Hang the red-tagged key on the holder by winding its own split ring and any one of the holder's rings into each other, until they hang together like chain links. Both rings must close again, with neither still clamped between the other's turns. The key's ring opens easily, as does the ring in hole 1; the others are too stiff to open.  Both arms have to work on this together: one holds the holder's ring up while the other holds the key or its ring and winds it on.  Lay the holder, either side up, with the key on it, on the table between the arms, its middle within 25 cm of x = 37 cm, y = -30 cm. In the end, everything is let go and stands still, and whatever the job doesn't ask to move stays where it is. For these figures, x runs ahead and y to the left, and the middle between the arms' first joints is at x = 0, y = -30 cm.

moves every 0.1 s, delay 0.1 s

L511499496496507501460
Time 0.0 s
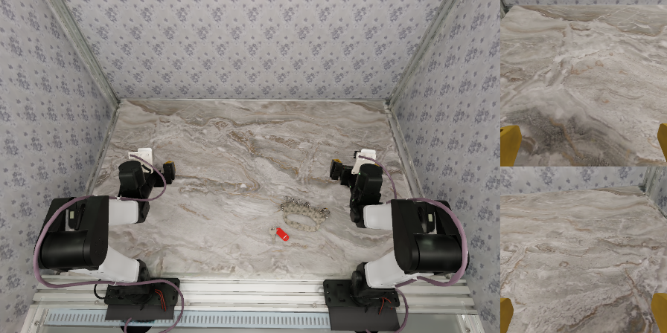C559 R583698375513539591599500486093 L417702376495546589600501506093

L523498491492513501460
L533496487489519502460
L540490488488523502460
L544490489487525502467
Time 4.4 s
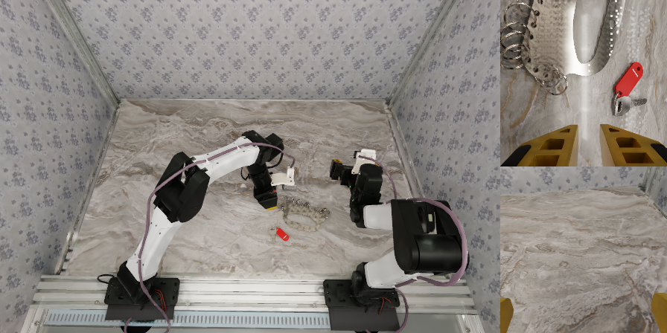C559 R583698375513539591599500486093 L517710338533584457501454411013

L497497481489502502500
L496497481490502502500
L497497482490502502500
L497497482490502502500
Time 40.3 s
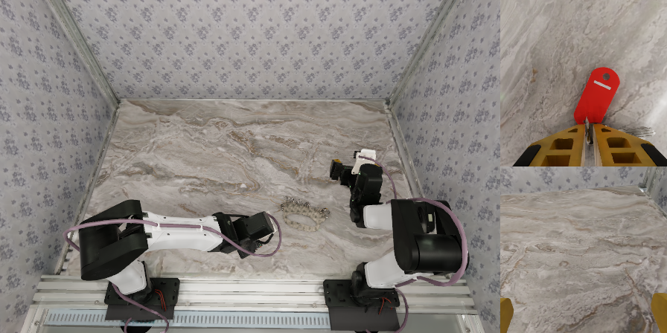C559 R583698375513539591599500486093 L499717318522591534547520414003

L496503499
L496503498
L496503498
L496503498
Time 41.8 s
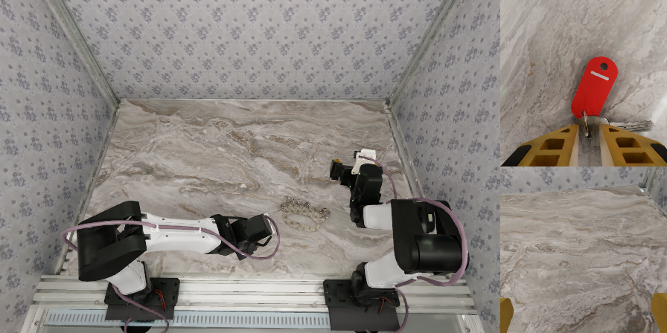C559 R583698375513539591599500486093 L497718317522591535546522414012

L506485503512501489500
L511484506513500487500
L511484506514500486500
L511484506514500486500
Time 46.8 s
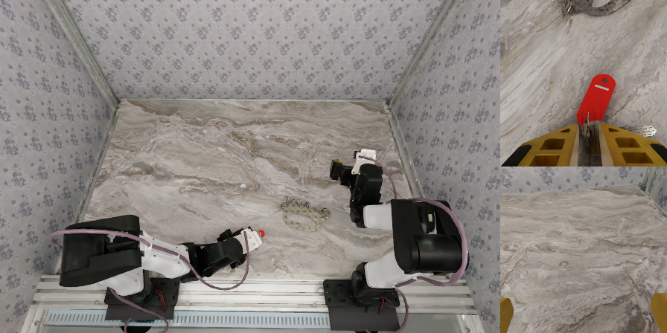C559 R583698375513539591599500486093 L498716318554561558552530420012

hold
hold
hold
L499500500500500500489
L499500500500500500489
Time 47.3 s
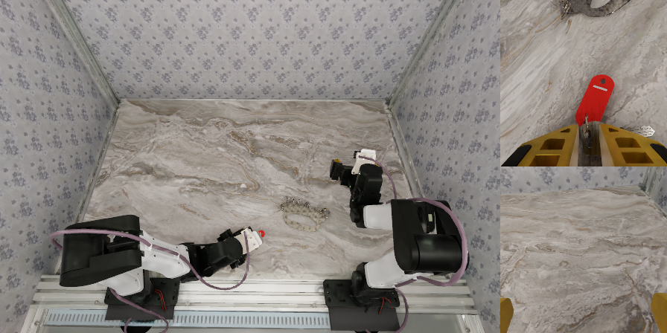C559 R583698375513539591599500486093 L498716318554561558552530420008

hold
hold
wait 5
R496499493492498500460 L497486500
R492498485485496499460 L495473500
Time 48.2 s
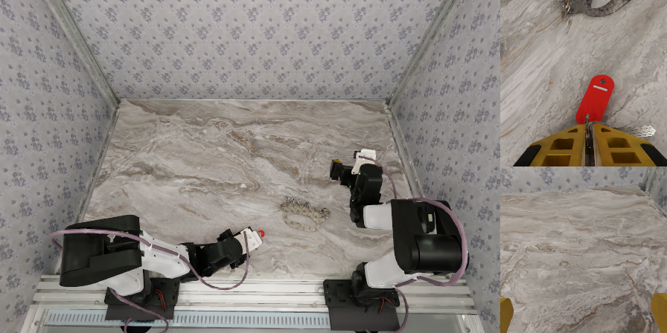C559 R583698375513539591599499486084 L498716318554561558552530420003

R488495480479494499460 L494460501
R485493478476492498460 L494456502
R484503473471491498467 L493460506499499501498
R484513467466490498486 L490463510498499500498
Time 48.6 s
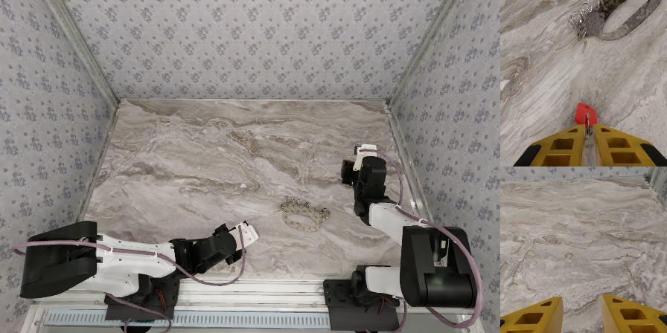C559 R581693372510550586599498490019 L496704319556558559554528420003

R484515463465490498500 L487467516496498497498
R483512462466490498500 L487468520496497494498
R483508460467490498500 L490467523496498491498
R484506460467490498500 L492465523496498489498
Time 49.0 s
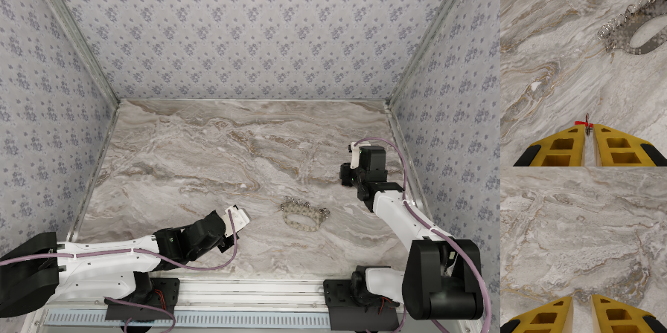C559 R576694365505572569600495499012 L490695326555557561560524424003

R484509457468491498500 L494462524496499487498
R483515455467491498500 L496459523497500486498
R481525449465491498500 L497458523498500485498
R482528447465491498500 L498457523498501485498
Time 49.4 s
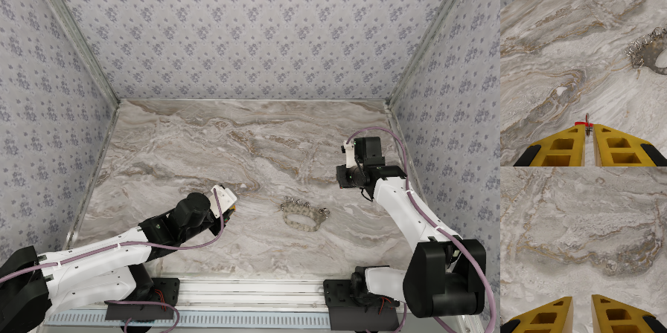C559 R571693358501587549600494508012 L485688335556554563568514428003

R483525449467491498500 L498458522498501485498
R485520454471493498500 L500459519499501486498
R488515461475494498500 L502464514499502487498
R492509470482496499500 L505472507499503490498
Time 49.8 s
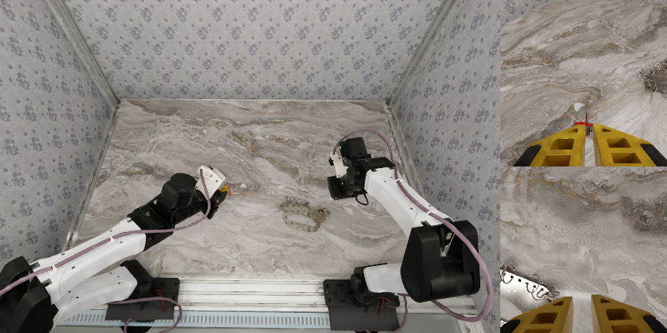C559 R566700347499597525598496518012 L481680344559549564572505430003

R494507474484497499500 L505474506499502491498
R495505475485498499500 L505475506499501492498
R494506476486497499500 L504474508499500492498
R495505477486498499500 L503475509499500492498
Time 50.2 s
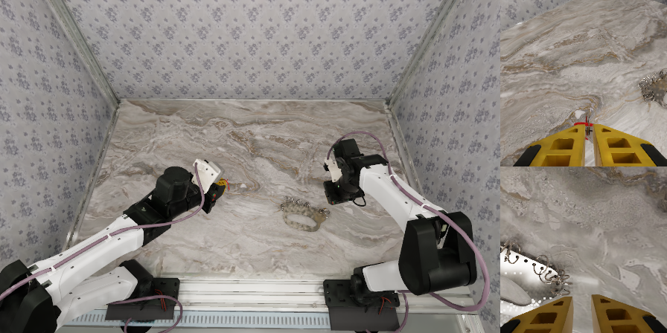C559 R564703343499599515598497521012 L480677346562547564572501430003

R495504478487498499500 L504478508499500493498
R496504478487499499500 L504480507499500493498
R496504479487499500500 L504480507499500493498
R497503479487499500500 L503479507499500493498
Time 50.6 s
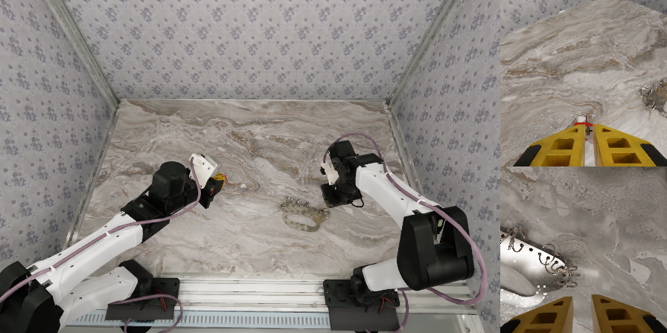C559 R562704340500600509597498524012 L479674348562545564573497431003

R497502482489500499500 L504480506500501494498
R498501483491500499500 L506482504500501495498
R499499485492500499500 L507484502500501496498
R500499486492501499500 L507484502500501496498
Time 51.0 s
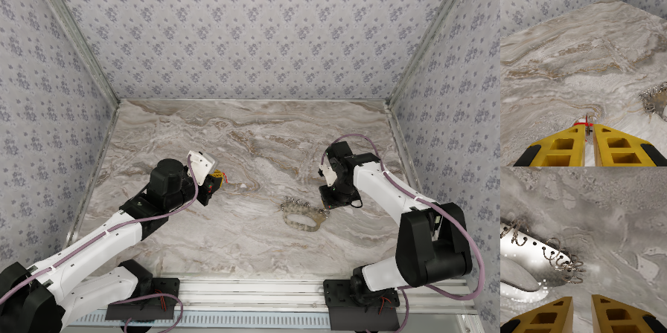C559 R561705339499600506597499525012 L479673349563544564573496432003

R501499486492501499500 L506484502500501496498
R501499486492501499500 L506484502500501496498
R501500487493500499500 L505487501500501497498
R500501488494500500500 L503493500
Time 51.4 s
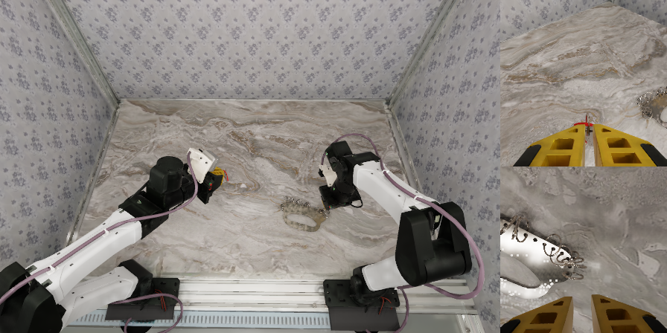C559 R561705338500600503597500524012 L480670350564542564573494431003

R500500492496500500500 L502499499
R500500496 L501502499
hold
hold
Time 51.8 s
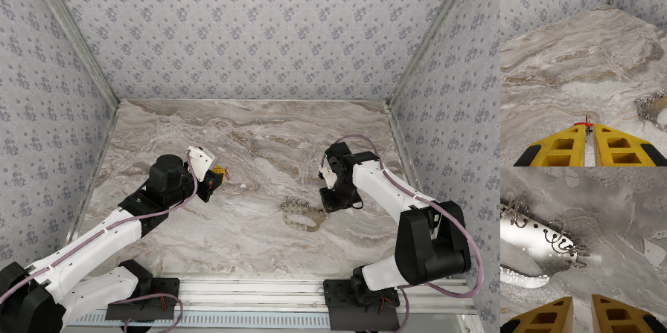C559 R562705335500600498597501524012 L480670350565542564572493431003

hold
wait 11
R500501501500494502500
R500502502500487504500
R500503502499481505500
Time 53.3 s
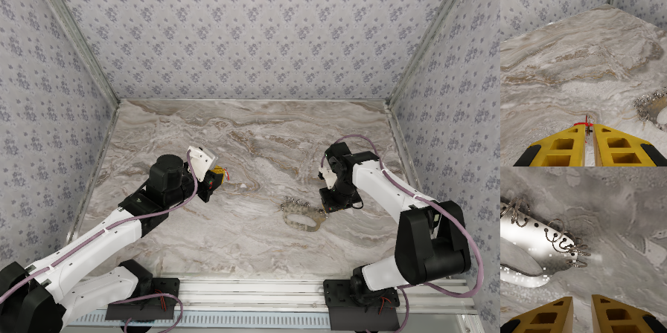C559 R561705335499600498596501526012 L480670350565542564572493431003

R500504503499478506500
R500504503500477506500
R500503504501476507500
R499503505501475508500
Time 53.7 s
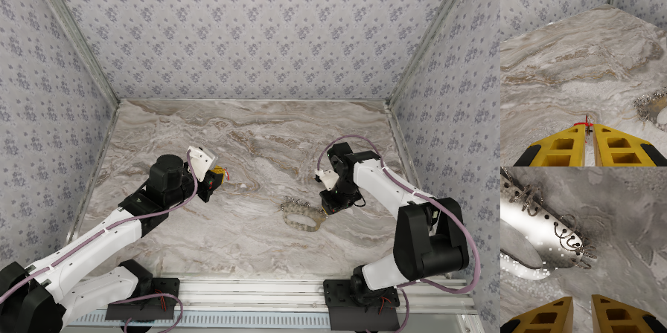C559 R561706335495600495590507543012 L480670350565542564572493431003

R500504505500475508500
R499504505500475508500
R499503505501475508500
R498502504501475508500
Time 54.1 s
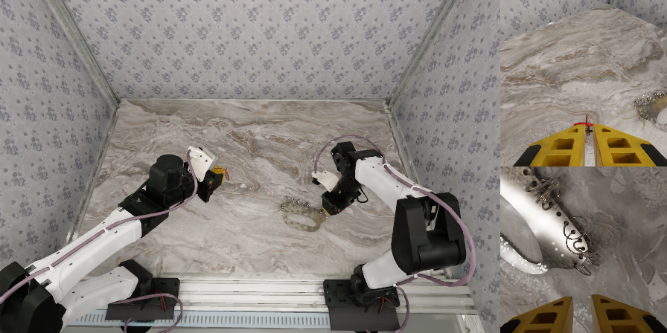C559 R561707335490599492578513562012 L480670350565542564572493431003

R499502503501475508500
R499502502500475508500
R500503501499475508500
R499503500499475508500
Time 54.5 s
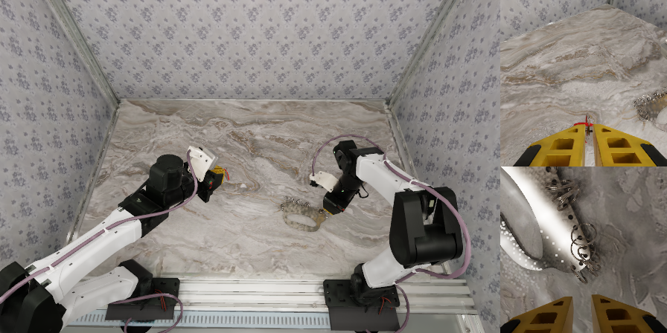C559 R561708337486598490561517577012 L480670350565542564572493431003

R499503498498475508500
R500502496498475508500
R500502495497475508500
R500502493496475508500
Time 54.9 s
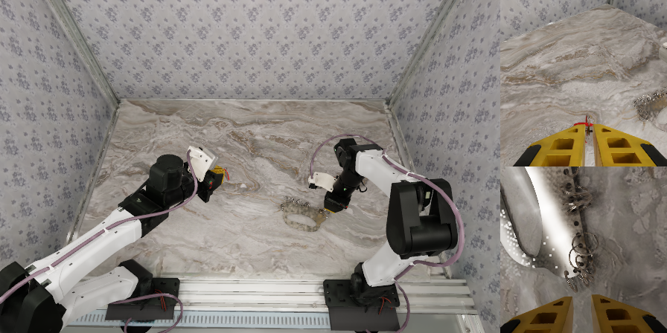C559 R561709339483598487541519589012 L480670350565542564572493431003

R500502492495475508500
R500502491495476508500
R501501491495476509500
R501501490495476509500
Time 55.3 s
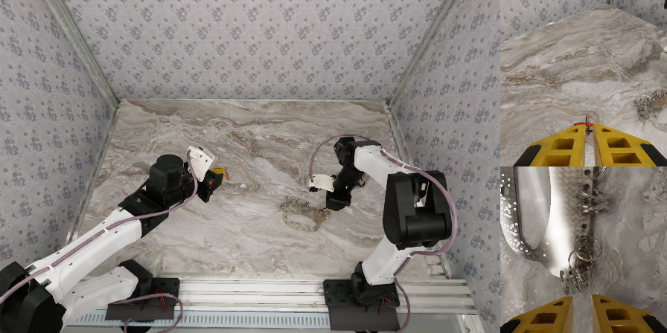C559 R561711340481596482519522596012 L480670350565542564572493431003

R501501490495476509500
R500500489495482507500
R500499488495489505500
R500498487495494503500
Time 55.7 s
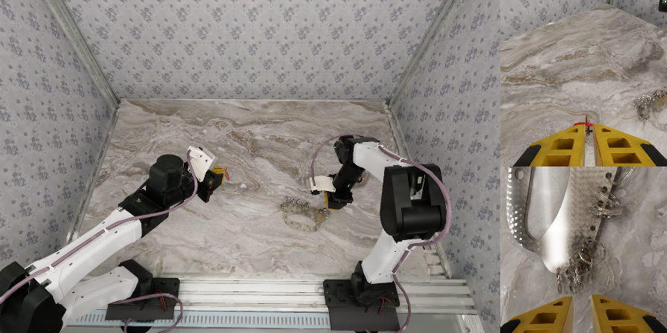C559 R561712341480595478498522597012 L480670350565542564572493431003

R500498488495497503500
R500498488494498503500
R500498488494498502500
R501499490495499502500
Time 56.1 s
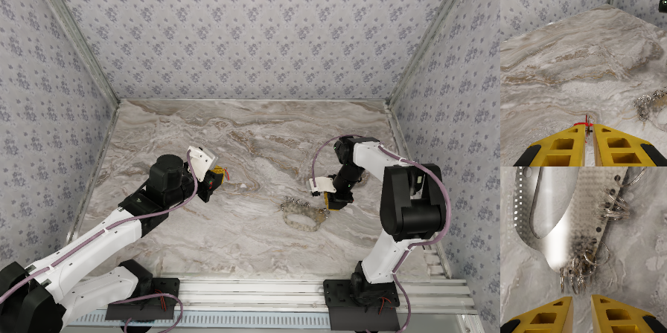C559 R561711340479595476494523597012 L480670350565542564572493431003

R501499493497500501500
R501499496
R500500497
hold
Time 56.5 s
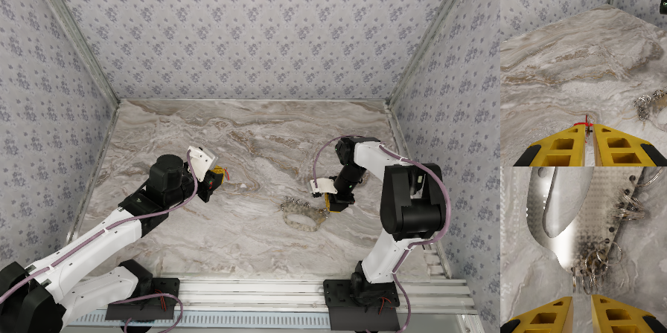C559 R561711338478594473493526596012 L480670350565542564572493431003

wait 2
R499502497
R498503495
R497505493
R496507493
R497507497
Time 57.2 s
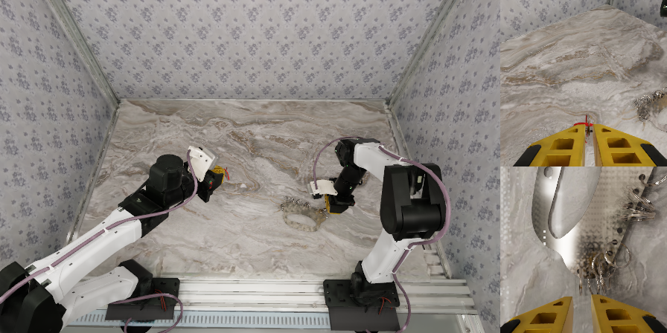C559 R561712336478593471494528596012 L480669350565542564572493431003

R496507501
R496507503504500500500
R495507503504500500500
R496506503503500500500
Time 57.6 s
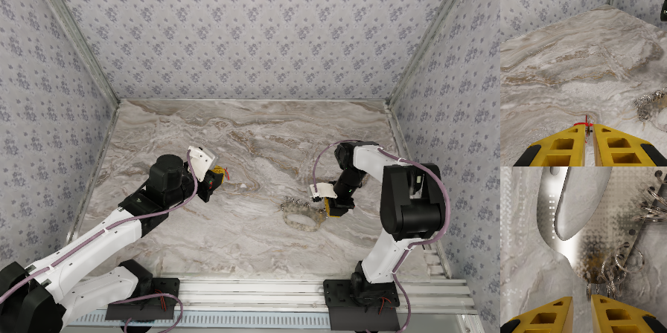C559 R561713335478593470493529595012 L480669350565542564572493431003

R496505504503501500500
R497504504503501500500
R497504504503501500500
R497504503
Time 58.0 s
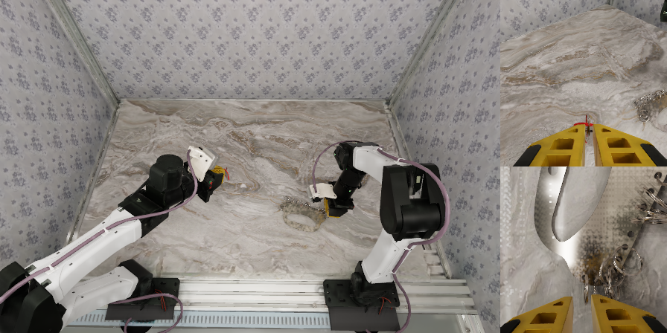C559 R560714335478593470493529595012 L480669350565542564572493431003

R497504503
R497503502
R498501503
R499500502
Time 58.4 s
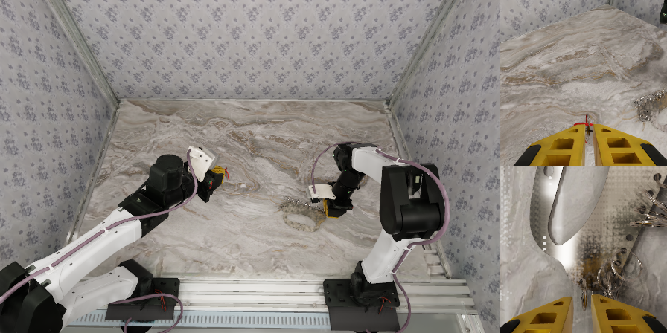C559 R560715335478593471493528596012 L480669350565542564572493431003

hold
hold
R500498500
R500498500
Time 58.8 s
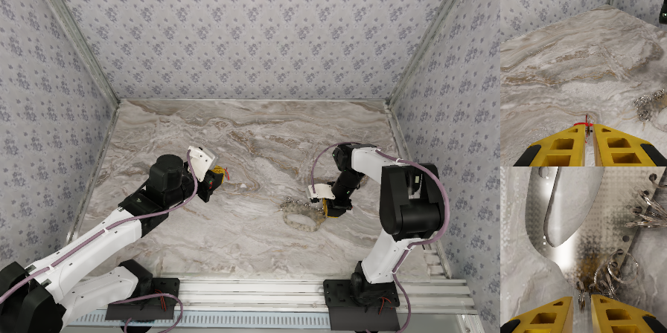C559 R560715335478593472494527596012 L480669350565542564572493431003

R500498500
R500498500
R500498500
R500498500
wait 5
R500499500500500500488
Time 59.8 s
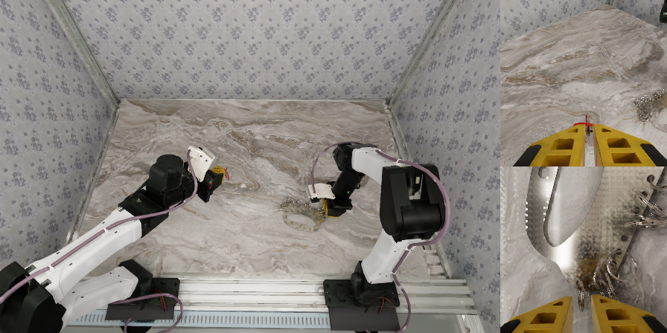C559 R560715336478594473494526596012 L480669350565542564572493431003

R500500500500500500488
R500499499
R500499500
hold
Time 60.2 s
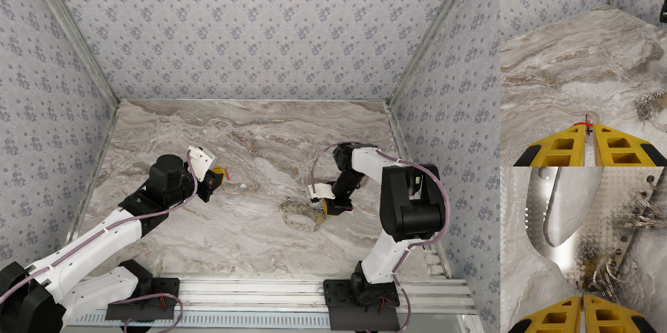C559 R560715336478594473494526596002 L480669350565542564572493431003

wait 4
R498489500502503506499 L503500500
R497478500504506513499 L506500500
R489470500506509519499 L508500501
R484469499506510522499 L511500501
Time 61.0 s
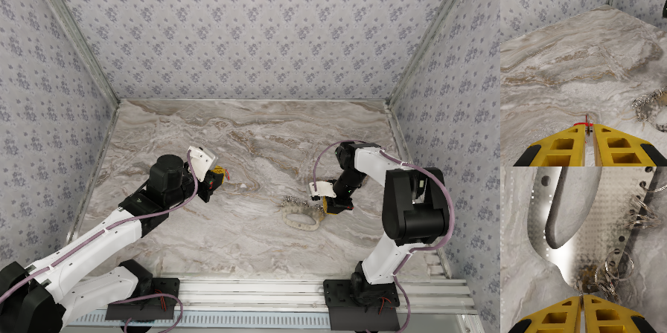C559 R559711337471593478496522597002 L481669350565542563572493431003

R475472498505509523499 L511500503
R469474499505509524499 L510499503
R467473501506511525499 L510499503
R467472505507512526499 L510499503
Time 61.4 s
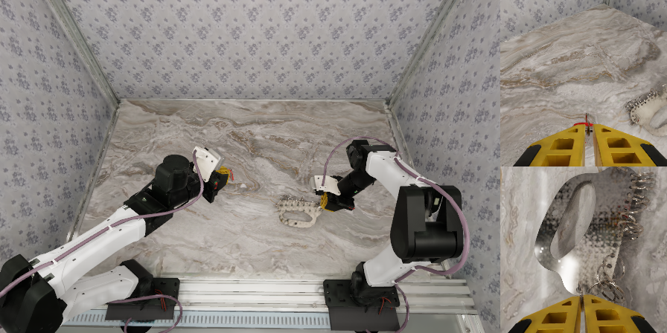C559 R552702336451586487500515599002 L484670350565542563571493430003

R466472510508513526499 L511499503
R466471514509513526499 L510499503
R466471516510514526499 L510499503
R465469517511513526499 L510499503
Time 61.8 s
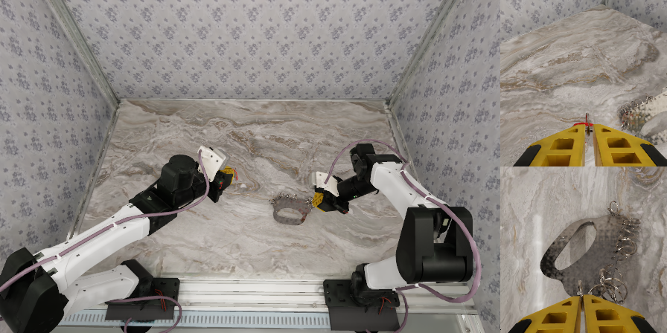C559 R544694335433574499510510599002 L487670350565542563571494430003

R464468518511513527499 L510499503
R465466520512513527499 L511499503
R466466521512513527499 L510499503
R466463523513513528499 L511500503
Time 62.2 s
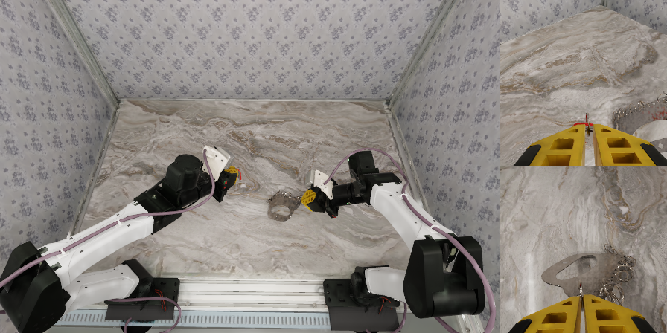C559 R534688335420558513521507598002 L490669350565542563571494430003

R466460524514513528499 L510500503
R467456525515513528499 L511500503
R468451526517513528499 L510500503
R470447528519515528499 L511500503
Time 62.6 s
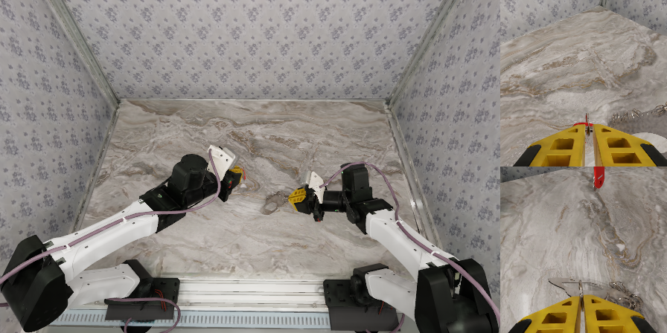C559 R524685335411539524529509595002 L492669350565542563571494430003

R471446530520517528499 L510500503
R473446530520518528499 L510500503
R480452529518516524499 L508500503
R486455529516514519499 L507500502
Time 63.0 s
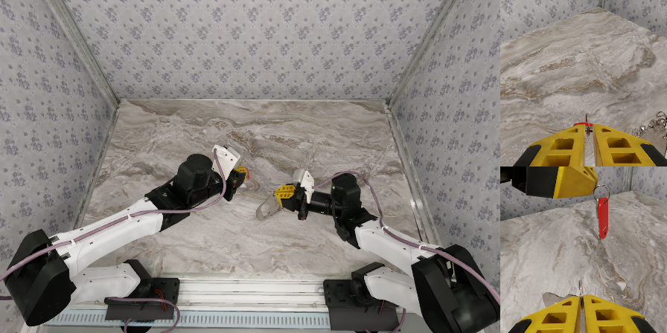C559 R514680337408521533536509593002 L495669351565542563571494430003

R490456529516512515499 L506500502
R491461527515510512499 L505501502
R491465526513508510499 L504501502
R492464525514507509499 L504501502
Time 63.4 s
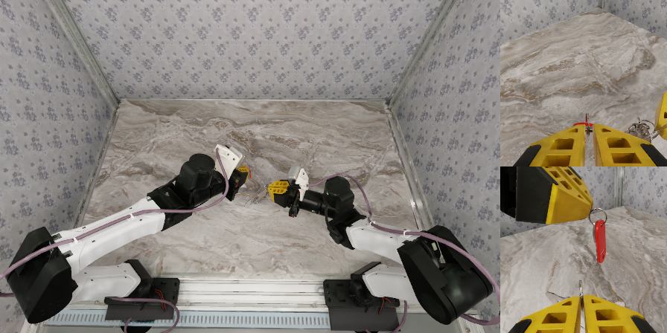C559 R510678340409514539540510591002 L496669351565542563572494430003

R492463524514506509499 L504501501
R492465522514505508499 L505501501
R491467521513505508499 L504501501
R493467520513506508499 L502501501
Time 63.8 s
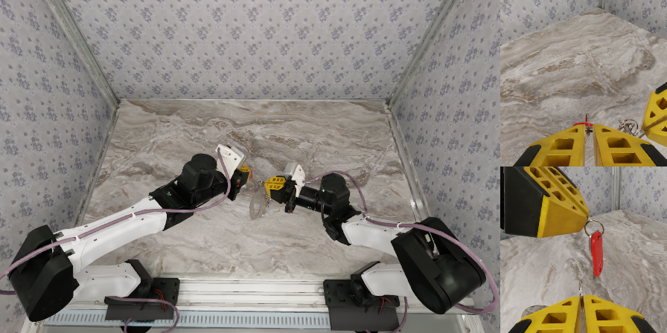C559 R508676343409513540541509591002 L497669351565542563572493431003

R495468519513506508499
R497468518512506508499
R498468517512505508499
R498468516512505508499
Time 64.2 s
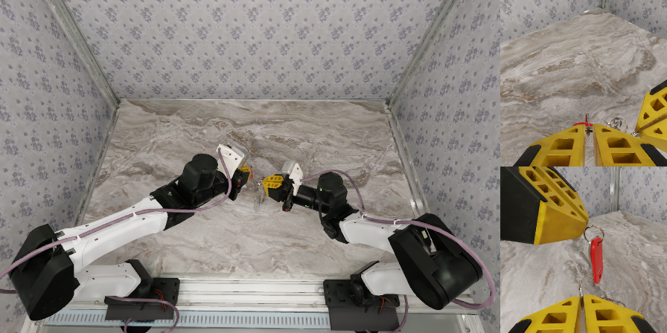C559 R507676344409512541542509590002 L497669351565542563572493431003

R498469516512505508499
R498469515512505508499
R499470513512504507499
R500474508510503506499
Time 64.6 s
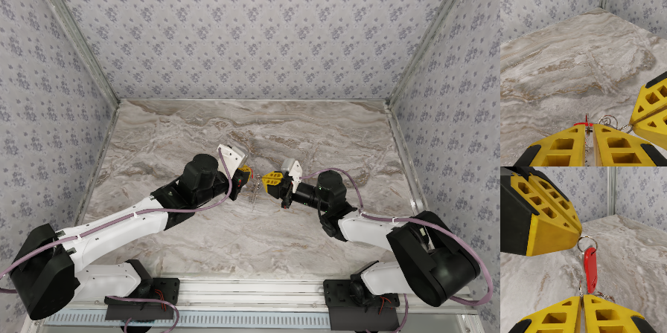C559 R506674346410510543544507590002 L498669351565542564572493431003

R500479505509501505499
R500485502507501504499
R500489501505500503499
R500493500503500502499
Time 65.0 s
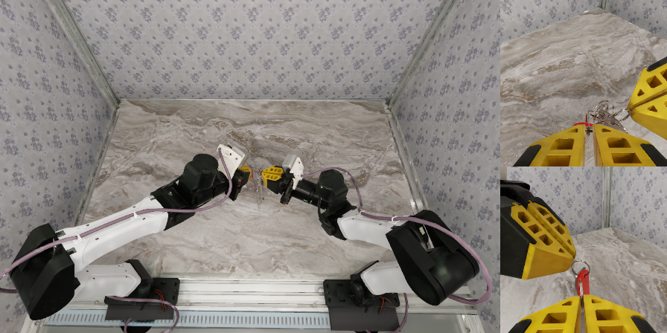C559 R506670348411504545545503589002 L498669351565542564572493431003

R500497500
hold
hold
R500502500
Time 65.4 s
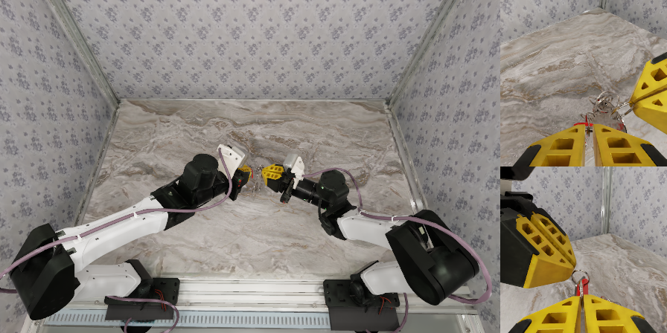C559 R506668348411501545545502589002 L498669351565542564572493431003

R500502500
R500502500
hold
hold
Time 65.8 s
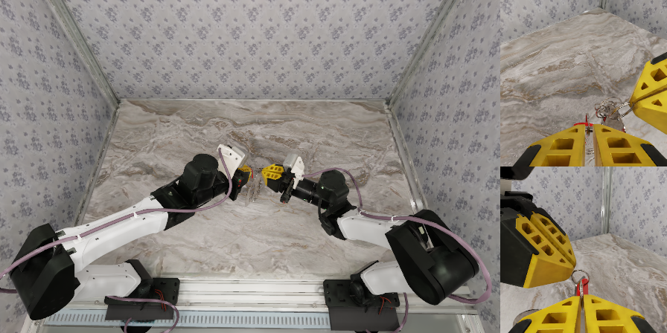C559 R506668348411501545545502589002 L498669351565542564572493431003

hold
hold
hold
hold
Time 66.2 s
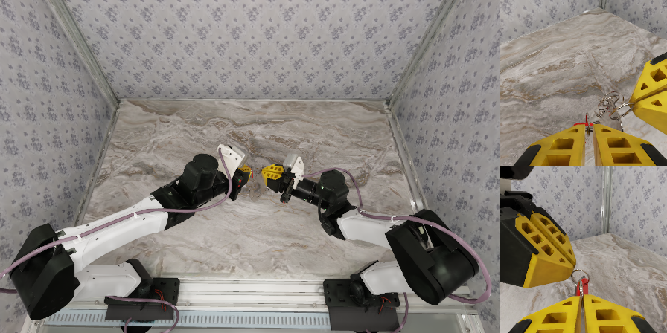C559 R506668348411501545545502589002 L498669351565542564572493431003

hold
hold
hold
hold
